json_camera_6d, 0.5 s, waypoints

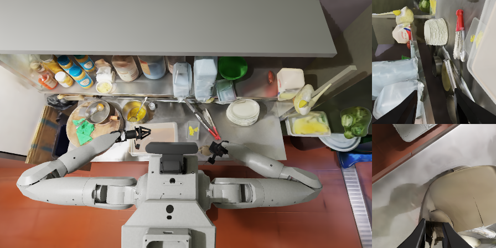R 193 191 1248, -19 25 95, -84 -54 -3, 17. L -249 53 1170, 94 -13 32, -25 39 88, 41. Camera 1410, 0 -33 -94
{"right": {"position": [0.193, 0.191, 1.248], "rotation": [-0.500, 0.807, -0.313, -0.844, -0.535, -0.032], "gripper": 0.017}, "left": {"position": [-0.249, 0.053, 1.170], "rotation": [0.244, 0.910, -0.335, -0.250, 0.393, 0.885], "gripper": 0.041}}

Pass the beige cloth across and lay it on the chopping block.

{"right": {"position": [0.192, 0.064, 1.186], "rotation": [-0.272, 0.904, -0.331, -0.922, -0.343, -0.178], "gripper": 0.000}, "left": {"position": [-0.094, 0.043, 1.165], "rotation": [0.149, 0.930, -0.337, -0.228, 0.363, 0.903], "gripper": 0.043}}
